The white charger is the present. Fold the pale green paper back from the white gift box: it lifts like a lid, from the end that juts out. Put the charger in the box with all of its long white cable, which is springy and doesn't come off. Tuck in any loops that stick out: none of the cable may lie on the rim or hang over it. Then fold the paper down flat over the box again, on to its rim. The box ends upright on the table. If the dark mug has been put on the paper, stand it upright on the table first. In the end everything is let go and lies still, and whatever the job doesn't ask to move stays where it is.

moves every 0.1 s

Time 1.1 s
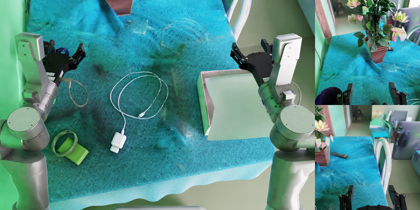C567 R560650356486524596599500515070e571678224 L442650356513526596599502486070e428678226

R501503490499495495500
R502505480498490489500
R505507475498488486500
R505508475498488486500
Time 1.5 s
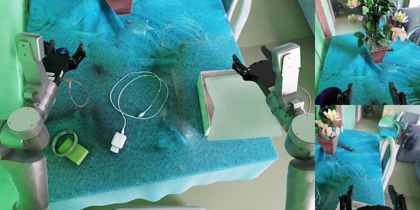C567 R560652348476529593595486529070e583675219 L442650356513526596599502486070e428678226

R505508475498489486500
R505508475497489486500
R504508474497488486500
R505507475498488486500
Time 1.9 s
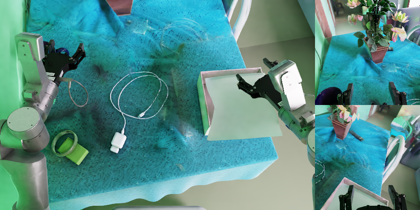C567 R561655339468536587586472543070e596669212 L442650356513526596599502486070e428678226

R505508475498488487500
R504508475497488487500
R504508475497488486500
R504507475498488486500
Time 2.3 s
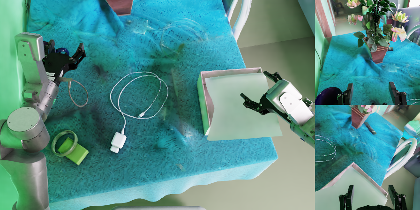C567 R562658328459547578567457560070e609659204 L442650356513526596599502486070e428678226

R505508474498488486500
R504509474498488486500
R504509475498489486500
R504509476497489487500
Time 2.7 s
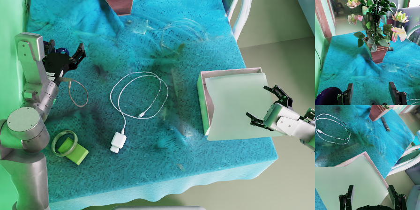C567 R563661318457555571549448570070e615651198 L442650356513526596599502486070e428678226

R503510476498488487500
R504511477499488486500
R503515477500489487493
R503516479501489487493
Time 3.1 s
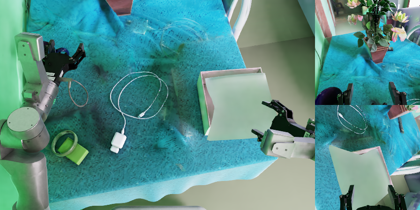C567 R565665309457564563525441577068e618646193 L442650356513526596599502486070e428678226

R502520481502490488487
R501520485504492490490
R500518488503494493494
R500514491502495495489
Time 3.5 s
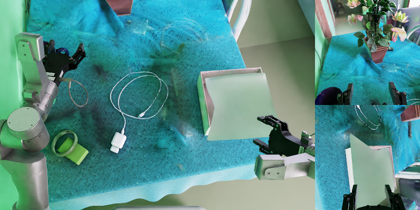C567 R566673303459568561505435575054e616644186 L442650356513526596599502486070e428678226

R500511493502496496490
R500509495502497497493
R500508496502498497500
R500507496501498497500
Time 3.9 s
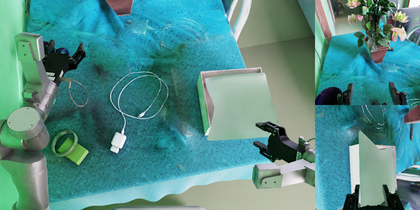C567 R566676301460568562498432573046e615644183 L442650356513526596599502486070e428678226

R499507495501498498500
R499507496501498497500
R499507496501498498500
R498503498
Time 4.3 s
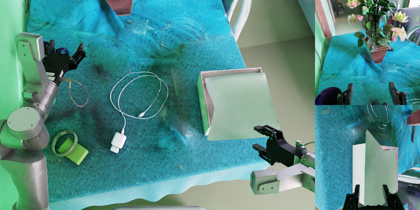C567 R566679300460568562494431572046e615644182 L442650356513526596599502486070e428678226

R500502499
hold
hold
R499509509
R497518518
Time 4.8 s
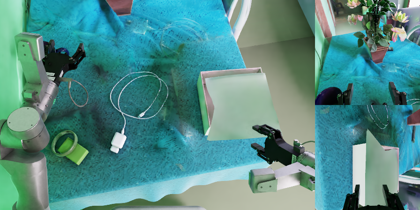C567 R566680301460568562494431572046e615644183 L442650356513526596599502486070e428678226

R497522521
R497521522
R499505512
R500490502
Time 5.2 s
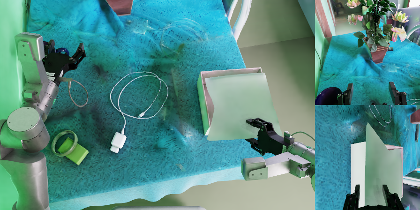C567 R565687308460568561494431572046e618643191 L442650356513526596599502486070e428678226

R500474502
R500466505
R500455513499500499500
R499450517
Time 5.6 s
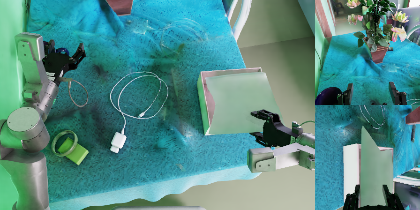C567 R564673310460570559495434575046e622639197 L442650356513526596599502486070e428678226

R499447524498499498500
R499450527496499499500
R503452534497500497500
R504453537497501497500
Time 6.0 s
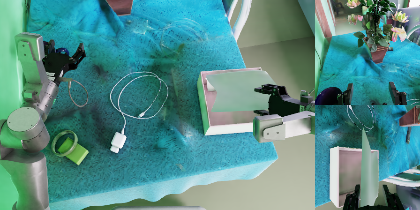C567 R563658319461574554493439579046e628626215 L442650356513526596599502486070e428678226

R502452543495501498500e484518571
R495445553496500500500e476515584
R490449554496499500500e479493578
R490455550497499500500e484472563
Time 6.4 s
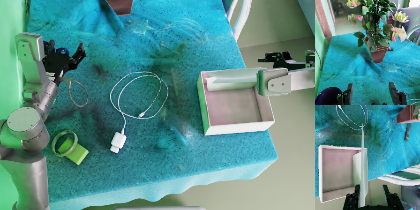C567 R563647332461579548493445584046e622629235 L442650356513526596599502486070e428678226

R494465542498499499500e488464545
R498474537498500499500
R499482536497500499500
R498485534497500500500
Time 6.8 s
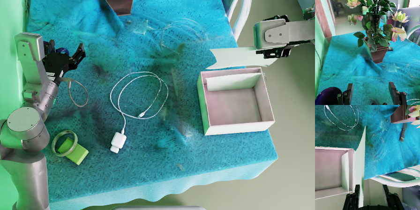C567 R561637349462582544492450586046e615616252 L442650356513526596599502486070e428678226

R498489534497501500500
R498492535496500500500
R497494532496500500500e476472526
R500494521
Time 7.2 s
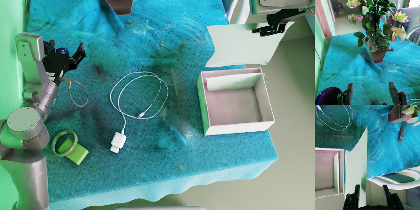C567 R560635362462584539492455589046e607606262 L442650356513526596599502486070e428678226

R500497517499501499500
R499500517
R498501516498500500500e483484513
R499501513e485482510
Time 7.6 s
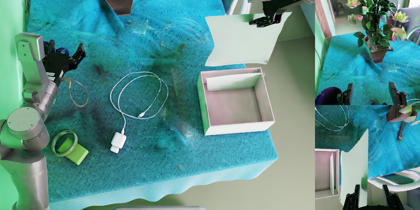C567 R559636368462584537492457590046e601602267 L442650356513526596599502486070e428678226

R502499512499501498500
R500499509
R499499508
R500500507499500500500
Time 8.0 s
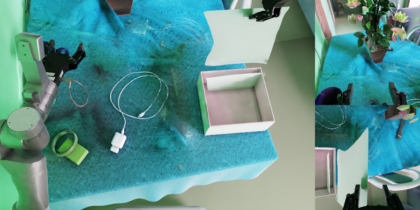C567 R559636372463585537492458590046e596599270 L442650356513526596599502486070e428678226

R500500507e487489506
R499500507e488488505
R503499504
hold
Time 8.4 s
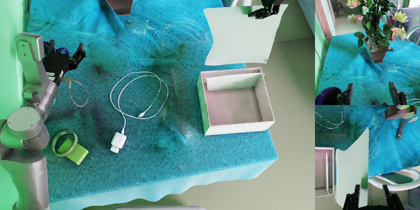C567 R559636373463586536492459591046e593596271 L442650356513526596599502486070e428678226

hold
hold
R500482491
R501465482
R489469480498502500500
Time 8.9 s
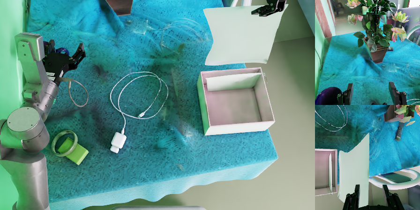C567 R558628369463586536494459591046e596593269 L442650356513526596599502486070e428678226

R478485481496504499500e505480491
R475494483496503498500
R477498484497504498500
R472501483496505499500
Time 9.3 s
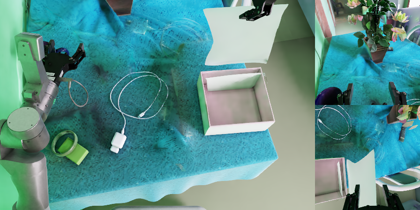C567 R548626362466588533500465594046e597587266 L442650356513526596599502486070e428678226

R468504482495505499500e496487498
R470510483495505499500e495487498
R474516483496505498500
R478517485496504498500
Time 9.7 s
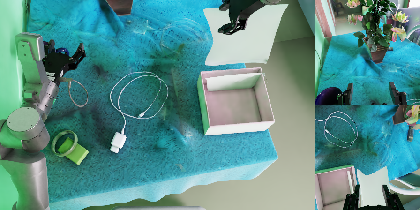C567 R537630355470591530508471595046e596584266 L442650356513526596599502486070e428678226

R480522485496503499493
R482528486496504499493
R483531485495504499500e497501502
R484531486495504499495e497501503
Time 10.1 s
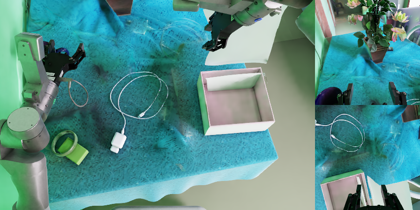C567 R530641350473593526514477596039e595586267 L442650356513526596599502486070e428678226

R486532486496504498495
R485533486496504499500
R489522490497502500500
R489521490497502500495
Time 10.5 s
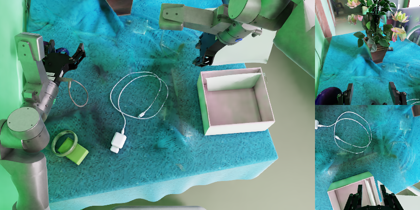C567 R526651346475594524518480596035e594588269 L442650356513526596599502486070e428678226

R487526489497503500500
R483534484495503499500
R488522489496502500500
R488521490497502500500
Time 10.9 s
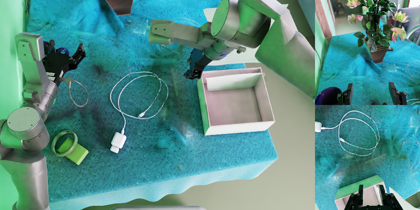C567 R521661342477595521523485596031e593594271 L442650356513526596599502486070e428678226

R487526490497504500500
R483534484495503500500
R489522489497502500500
R489522489497502500492
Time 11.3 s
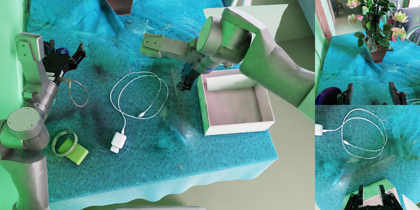C567 R517671338479596518527488595031e591599273 L442650356513526596599502486070e428678226

R486526488496504500492e491510506
R483534484495504499494e488513507
R491521490497502499500
R489522490497501500500
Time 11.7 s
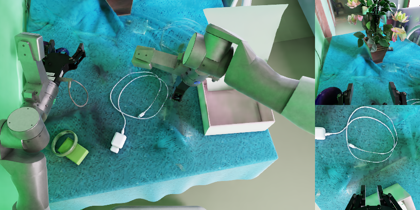C567 R512681334480597515533492594023e587604275 L442650356513526596599502486070e428678226

R486526490497503500500
R482533486496504499500
R488521491497502500500e489505504
R485519492497501501494e487501505
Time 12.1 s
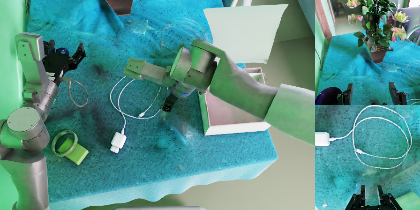C567 R506690329480597511536497593023e583610277 L442650356513526596599502486070e428678226

R484522498499502499494
R477528493
R473527494
R470524497499501500500e470509507
